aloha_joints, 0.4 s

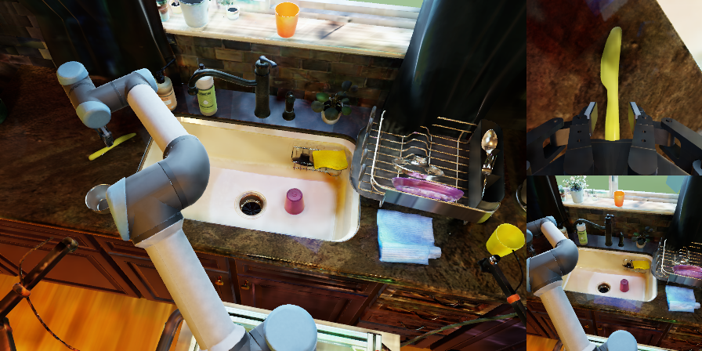R joints -137 -31 40 -100 -90 82, 531 681 53, 0 1 -100, -63 -77 -1, 36. Camera -204 27 1118, 54 9 -84, 17 -99 0
[-2.391, -0.534, 0.701, -1.740, -1.567, 1.435, 0.43]

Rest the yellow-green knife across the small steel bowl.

[-2.395, -0.504, 0.725, -1.787, -1.568, 1.432, 0.42]
